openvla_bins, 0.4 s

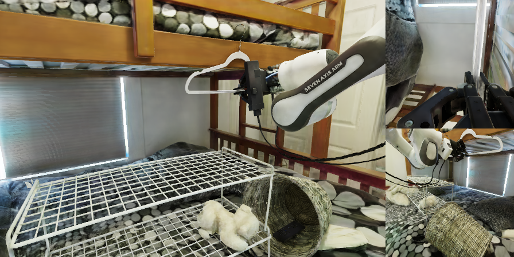R 166 -138 805, -50 5 87, -12 -99 -1, 11. Camera 593, -1 -98 -21

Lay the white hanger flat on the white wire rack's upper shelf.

148 135 94 125 127 126 1
